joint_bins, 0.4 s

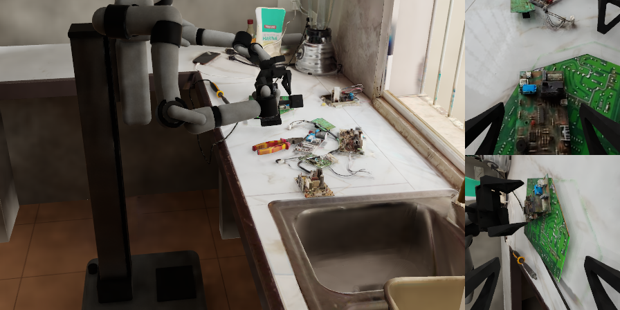R joints 1 29 -5 -108 106 68 16, 472 -57 70, 24 88 -41, 5 -43 -90, 89. L joints -13 45 -23 -108 11 22 -54, 535 92 52, 22 -75 -63, -96 -27 -2, 81. Torso joints 703. Base. Camera 80 -1849 814, 13 88 -45, 99 -15 0

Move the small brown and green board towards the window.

122 141 115 128 129 117 119 252 130 128 128 133 125 124 128 236 128 128 128 128
